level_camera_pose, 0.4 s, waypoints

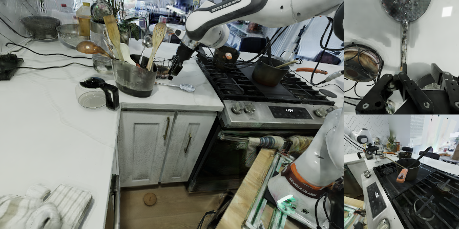R 50 375 766, -35 94 2, 1 2 -100, 45. Camera 451, 10 63 77, 99 -16 0
R513594442465594502501502400045

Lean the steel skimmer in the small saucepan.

R512592441466594500499500400045
